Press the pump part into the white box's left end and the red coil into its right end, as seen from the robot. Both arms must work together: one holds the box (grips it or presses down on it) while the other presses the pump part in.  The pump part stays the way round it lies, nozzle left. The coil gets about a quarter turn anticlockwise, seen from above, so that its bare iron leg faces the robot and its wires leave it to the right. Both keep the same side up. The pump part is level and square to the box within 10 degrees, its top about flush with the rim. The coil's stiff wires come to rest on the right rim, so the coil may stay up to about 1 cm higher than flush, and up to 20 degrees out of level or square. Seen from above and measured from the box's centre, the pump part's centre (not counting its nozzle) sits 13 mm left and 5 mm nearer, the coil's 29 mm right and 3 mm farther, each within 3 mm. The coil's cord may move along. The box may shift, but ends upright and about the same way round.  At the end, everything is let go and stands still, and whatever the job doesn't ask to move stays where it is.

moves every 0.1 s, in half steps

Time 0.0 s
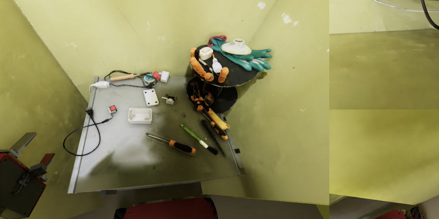C558 R653539230491564577587542475092e729522178 L417604280491535593507594465092e378600152

R488492499498496500500 L512496505500496498500
R474486495494488497500 L525492511500494496500
R454474493488480495500 L548484523501490492500
R435462489486474495500 L567478531499486490500
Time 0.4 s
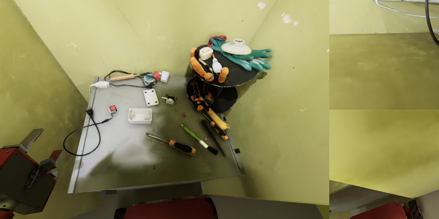C558 R646534230486568572591538482092e728511171 L424602283487536592513593466092e389607159

R417454483483468494500 L588476545495488487500
R404452480483462494500 L599476554493492487500
R398458477484460496500 L604480559489500489500
R396466473486460499500 L604486561485506488500
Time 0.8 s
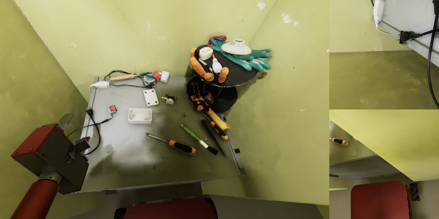C558 R626524226470576558594533504092e721485165 L444598294487543589522589461092e413614182

R393472469490462501500 L604490563483508488500
R389476466492462503500 L604492563481508490500
R391478465494462503500 L602492565477512492500e588468606
R391478465494462503500 L600492565475516493500e580456603
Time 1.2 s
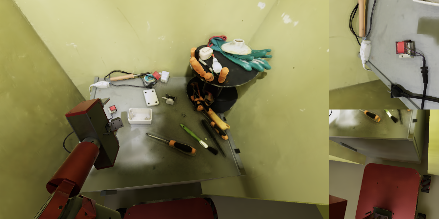C558 R602519219455578543589535529092e711466170 L466597308497558582525580445092e431609206

R398488479496466502500 L596496564468520495500
R400498492498470502500 L598498566464524496500
R406516510502476502500 L596496568462528496500
R411530529504484502500 L594496568460532496500
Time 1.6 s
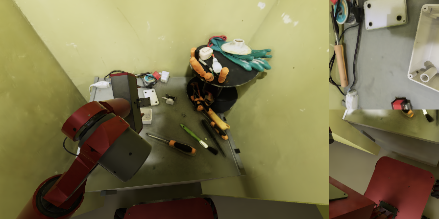C558 R581519220446577534581537546092e696448181 L488598322513578562514560421092e444593228

R417544546508488503500 L588492565463536490468
R420552554510492503500e379420546 L584492563467538487468
R422554556512492503500 L573502556475534485491
R422556556512492501500 L563508549481530486500
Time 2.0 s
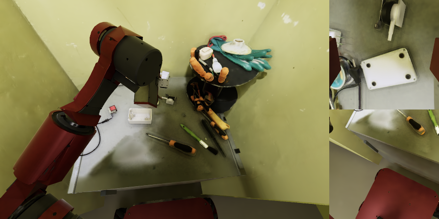C558 R566529231442573536577535553092e673433189 L504598334532586539498542409062e450573244

R422558556512492501500 L544522537489518491500
R420558558512492501500 L529528527492510495500
R432550551512494499500 L514526516
R443544546510494499500 L507518509
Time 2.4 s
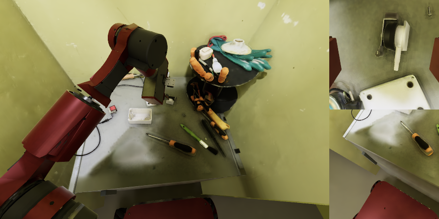C558 R550540243439569539574531560092e619424178 L512604339540587529491536407061e453564248

R458530534506496501500 L500510504
R472520519504498502500e425522506 L496504502
R485508507 L494502501
R494502501 L494502499
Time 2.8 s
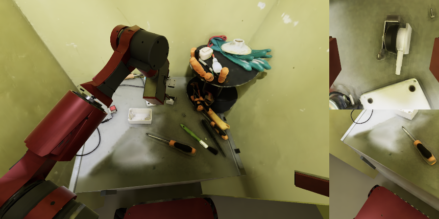C558 R544545248438568540572529563092e599429179 L513605340540587530491536407061e454564248

L494500499
R498496500 L494502501
R498496498 L496502502
R498498498
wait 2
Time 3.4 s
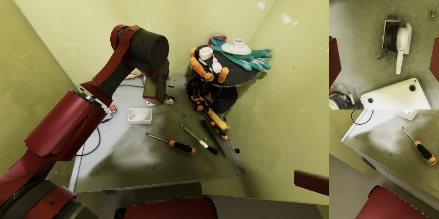C558 R544545248438568540572529563092e600429179 L513605340540587530490536407061e454564248

L500508498502500500489
L500516496502498498489
L502528498
L506542497
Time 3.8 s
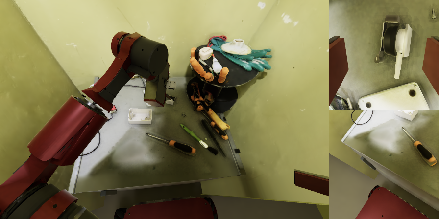C558 R544545248438567540572529563092e600429179 L513607340541586531491538408052e454566247

L510540499
L512536503
L508524505
L506514505
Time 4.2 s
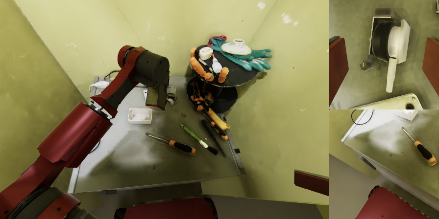C558 R543545248438567540572529563092e600429179 L514615340541586531492537408051e455568246

L504506502
hold
hold
hold
L504506502
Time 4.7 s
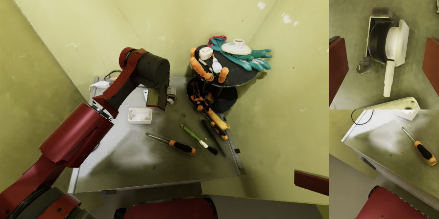C558 R543545248438567540572529563092e600429179 L515616341541586531492537407051e455567246

L508512503498502500500
L510518503
L512520505
L510514505
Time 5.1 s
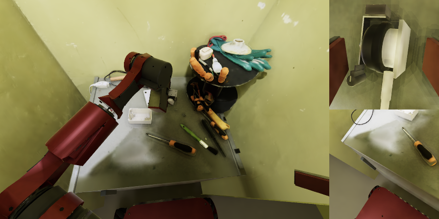C558 R543545248438567540572529563092e600429179 L516621341540587530491536407051e457566247

L506508503
L502504502500500500474
L500502500500500502474
L500500500500500500489
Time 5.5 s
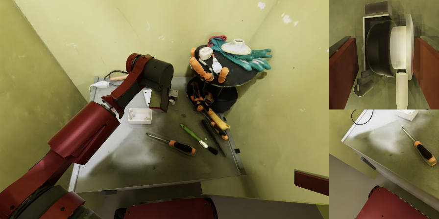C558 R543545248438567540572529563092e600429179 L517621342540587530490536407037e457565247

L500500500500500500489
L500500500500500500490
L500498500500500500491
L500500500500500500491
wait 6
L500496500
L500492500
L498492502496484502490
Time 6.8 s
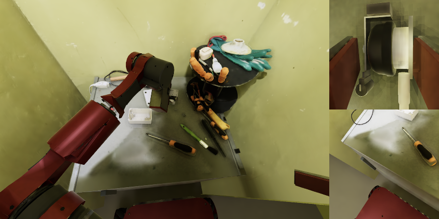C558 R543545248438567540572529563092e600429179 L517620342539587530493536407035e458565247

L498490502494470501490
L498492504492458501490
L495496506488446501490
L498502504488446503490
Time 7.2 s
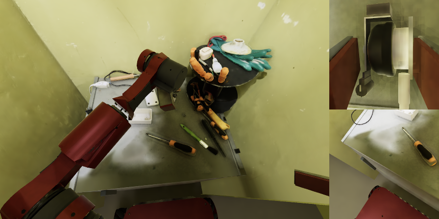C558 R543545248438567540572529563092e600429179 L516619343528590535526528408035e463564246

L498502502490452503490
L500508500494470501490
L500508502498484502490
L500508500498492500490
